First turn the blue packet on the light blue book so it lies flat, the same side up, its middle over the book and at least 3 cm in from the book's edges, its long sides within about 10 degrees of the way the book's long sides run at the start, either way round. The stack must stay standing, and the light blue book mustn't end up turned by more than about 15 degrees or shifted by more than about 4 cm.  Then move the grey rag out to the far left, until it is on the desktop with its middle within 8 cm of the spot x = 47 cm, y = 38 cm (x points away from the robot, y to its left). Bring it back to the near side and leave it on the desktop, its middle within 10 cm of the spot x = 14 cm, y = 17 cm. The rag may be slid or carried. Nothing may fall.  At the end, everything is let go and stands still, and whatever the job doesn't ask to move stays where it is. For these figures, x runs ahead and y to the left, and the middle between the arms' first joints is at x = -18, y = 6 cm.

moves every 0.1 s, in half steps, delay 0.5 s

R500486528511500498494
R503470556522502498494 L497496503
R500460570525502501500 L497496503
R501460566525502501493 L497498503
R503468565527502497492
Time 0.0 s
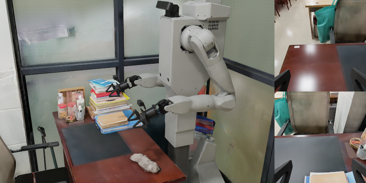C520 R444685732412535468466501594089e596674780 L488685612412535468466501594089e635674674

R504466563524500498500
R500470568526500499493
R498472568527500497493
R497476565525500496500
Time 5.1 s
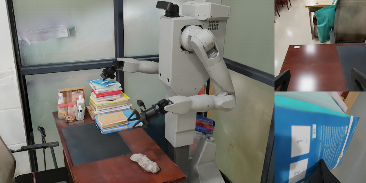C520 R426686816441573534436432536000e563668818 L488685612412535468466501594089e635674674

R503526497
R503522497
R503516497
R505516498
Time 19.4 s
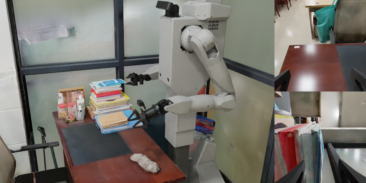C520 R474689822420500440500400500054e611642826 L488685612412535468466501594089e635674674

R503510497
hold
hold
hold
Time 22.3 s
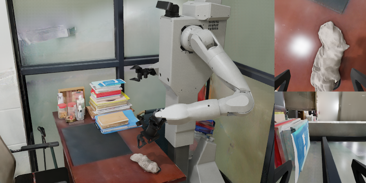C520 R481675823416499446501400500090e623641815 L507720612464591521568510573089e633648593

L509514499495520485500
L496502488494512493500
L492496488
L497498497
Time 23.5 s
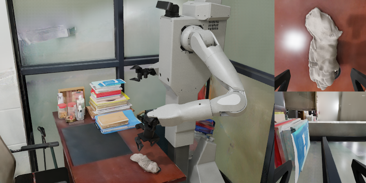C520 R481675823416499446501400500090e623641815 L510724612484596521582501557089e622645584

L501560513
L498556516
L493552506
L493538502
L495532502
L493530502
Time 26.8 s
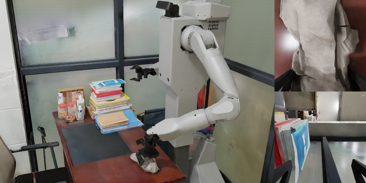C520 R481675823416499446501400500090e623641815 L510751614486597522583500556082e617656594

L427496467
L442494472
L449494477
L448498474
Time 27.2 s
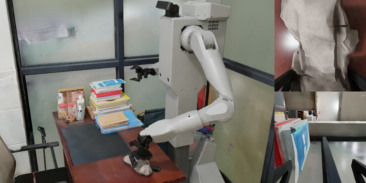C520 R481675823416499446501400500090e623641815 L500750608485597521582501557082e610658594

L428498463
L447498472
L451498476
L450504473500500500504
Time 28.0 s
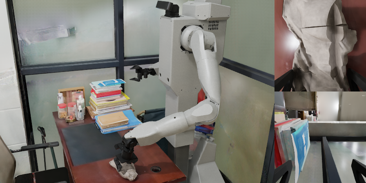C520 R481675823416499446501400500090e623641815 L479749597485596522583500556079e589661596

L437500464
L448498472495500502504
L460496481497500501504
L469502486500500500504
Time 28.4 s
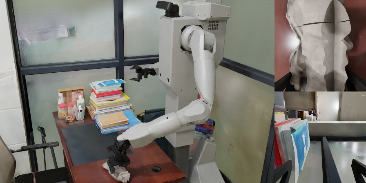C520 R481675823416499446501400500090e623641815 L469750592484596522582500557072e578661598

L468502482500500500504
L472502483497500501504
L480504486497500501504
L485504490
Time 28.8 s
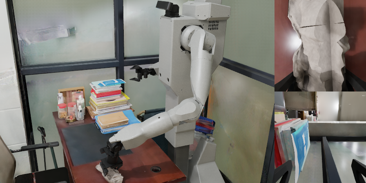C520 R481675823416499446501400500090e623641815 L460749587485596522582500557065e567660599

L486504491497502501504
L486504491
L485502490
L486502491
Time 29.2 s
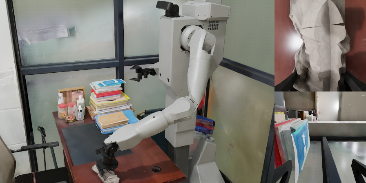C520 R481675823416499446501400500090e623641815 L455749584485596523582499557061e560659601

L492502493497500501504
L496504494
L500504496
L501502496
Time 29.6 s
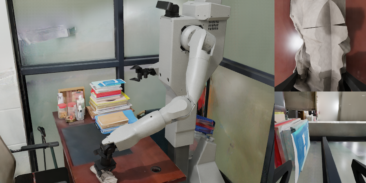C520 R481675823416499446501400500090e623641815 L452749583485596523582499557059e556658602

L501502496
L501502496
hold
hold
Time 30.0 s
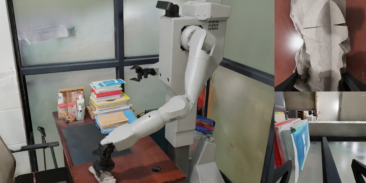C520 R481675823416499446501400500090e623641815 L450749582485596522582500557058e554657603

hold
hold
hold
L502508501
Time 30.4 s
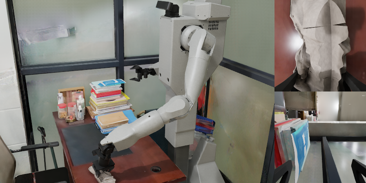C520 R481675823416499446501400500090e623641815 L450749582485596522582500557058e554657603

L502514501
L526512516
L551510534
L576514547501502496500
L583512548505502493500
L581510545505500493500
L580510544505500493500
L581510545502502494500
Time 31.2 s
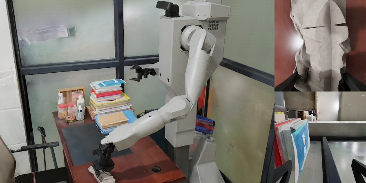C520 R481675823416499446501400500090e623641815 L450749583483596520583503556058e557658602

L580510544502502494500
L579508546504500495500
L577508546505500493500
L578508548505500493500
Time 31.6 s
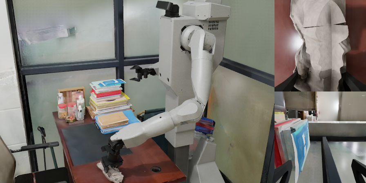C520 R481675823416499446501400500090e623641815 L461749592482596520583504555058e572662600

L574506547502500494500
L576506549504502495500
L574506553504502495500
L570506552504500495500
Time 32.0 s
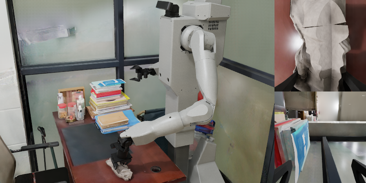C520 R481675823416499446501400500090e623641815 L474749600483596520584504554058e586663598

L566506557505500493500
L565504560505500493500
L562504562504502495500
L555504565504502495500
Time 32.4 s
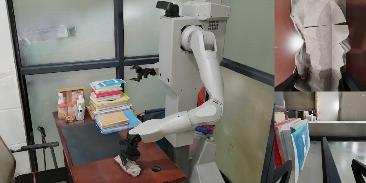C520 R481675823416499446501400500090e623641815 L485749609483596520585504553058e598663598

L549504569502500494500
L542504571
L534504581504502495500
L524504584506502496500
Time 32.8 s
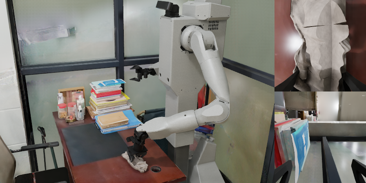C520 R481675823416499446501400500090e623641815 L496749619483596521585504552058e607662598

L519502582506502496500
L516504559506502496500
L512504547504502495500
L511502538
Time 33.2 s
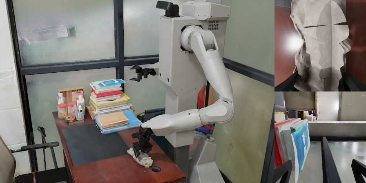C520 R481675823416499446501400500090e623641815 L503749630484597520585504552058e613663601

L512502543
L512502543506502496500e505516527
L511502534e507516528
L510504529504500495500
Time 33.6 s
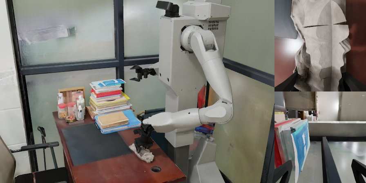C520 R481675823416499446501400500090e623641815 L505749642484596521586503551058e614665605

L511502528504500495500
L511502523
L512502526504500495500
L511502523
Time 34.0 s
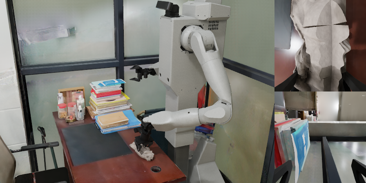C520 R481675823416499446501400500090e623641815 L505749648484597520586504550058e614667608

L510502519e506508519
L508504512e506508517
L509502510506500496500
L510502508506500496500
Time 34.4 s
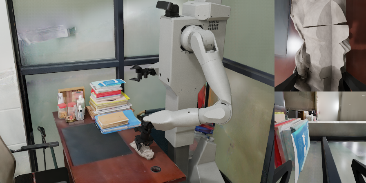C520 R481675823416499446501400500090e623641815 L505749651484597520586504550058e615668611

L509502505504500495500
L509502505504500495500
L507502505
L506502502
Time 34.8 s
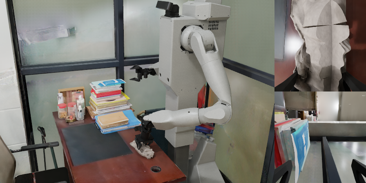C520 R481675823416499446501400500090e623641815 L506749653484597520586504551058e615670613

hold
hold
hold
hold
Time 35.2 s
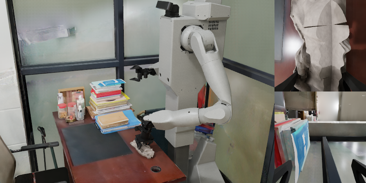C520 R481675823416499446501400500090e623641815 L506749653485597521586503550058e615670613

L500502500500500500533
L500502500500500500533
L496500499499500502521
L489492500
L488490498
L490492498
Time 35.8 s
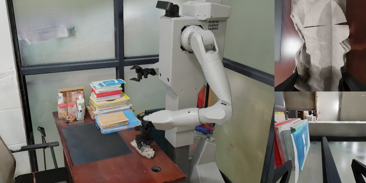C520 R481675823416499446501400500090e623641815 L507750654486596522587501550064e615670613

L493496497
L493474495
L495450496
L496436499
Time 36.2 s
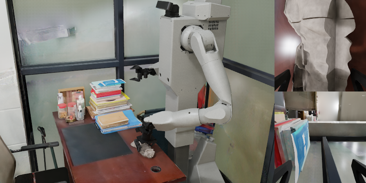C520 R481675823416499446501400500090e623641815 L509751654488597523586499550089e616670613

L498436493
L501418485e512488485
L503400480e514484480
L503392480
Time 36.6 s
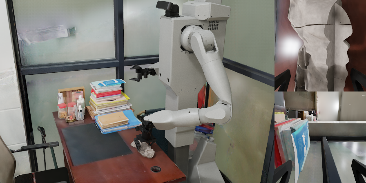C520 R481675823416499446501400500090e623641815 L508748655487596523587500550089e616669613

L514396484
L507436486
L497476486e504498500
L500500496e504508512
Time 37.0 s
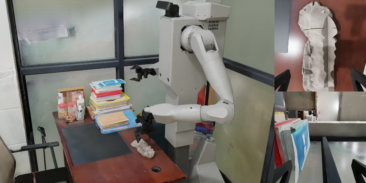C520 R481675823416499446501400500090e623641815 L507733654487596523587500550089e617666608

L505504504
L505504504
hold
hold
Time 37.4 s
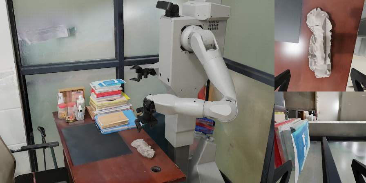C520 R481675823416499446501400500090e623641815 L509716651486596522587501550089e618662602

hold
hold
hold
hold
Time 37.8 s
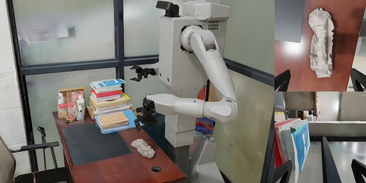C520 R481675823416499446501400500090e623641815 L508716651486596522586501550089e619663603

hold
hold
hold
hold
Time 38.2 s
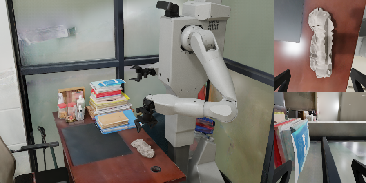C520 R481675823416499446501400500090e623641815 L509716651486596523587501550089e619663604

hold
hold
hold
hold
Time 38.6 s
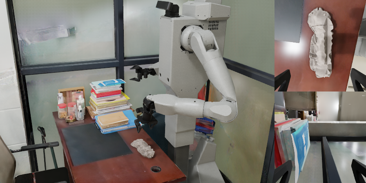C520 R481675823416499446501400500090e623641815 L509716651486596523587501550089e619663604

done
